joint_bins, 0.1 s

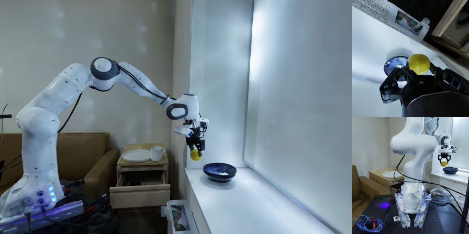R joints -3 40 -32 -94 31 136 -30, 630 -358 383, 16 -5 -99, 35 94 1, 65. Camera -207 -845 719, 79 60 -13, 61 -80 0

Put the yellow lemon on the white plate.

141 117 124 111 121 135 137 77
